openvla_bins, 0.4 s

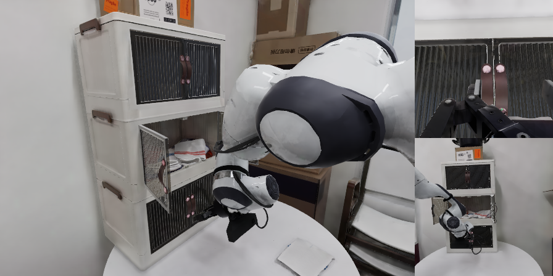R -19 283 834, -57 43 70, -70 19 -69, 72. Camera 650, -1 -97 -26

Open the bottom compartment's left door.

117 128 148 130 135 133 211
